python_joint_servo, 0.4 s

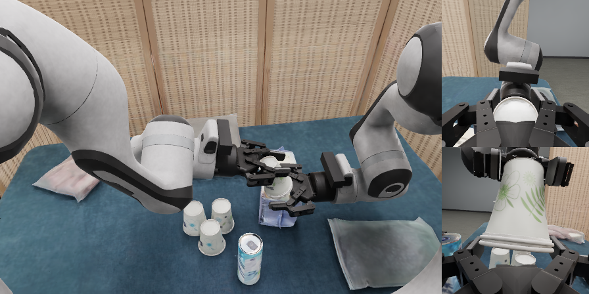R joints -14 27 -1 -136 76 84 148, 420 -104 169, 0 100 2, 100 0 7, 85. L joints 38 13 -60 -139 -96 120 101, 423 -127 254, 0 -98 -19, -100 -1 3, 44. Camera -90 30 771, 75 -3 -66, -7 -100 -3
right.servo_j([-0.247, 0.464, -0.024, -2.370, 1.327, 1.459, 2.578])
right.gripper.move(0.085)
left.servo_j([0.667, 0.232, -1.052, -2.431, -1.682, 2.103, 1.765])
left.gripper.move(0.044)

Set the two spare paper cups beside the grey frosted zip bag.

right.servo_j([-0.280, 0.494, -0.075, -2.310, 1.253, 1.421, 2.569])
left.servo_j([0.715, 0.184, -1.057, -2.451, -1.663, 2.052, 1.743])
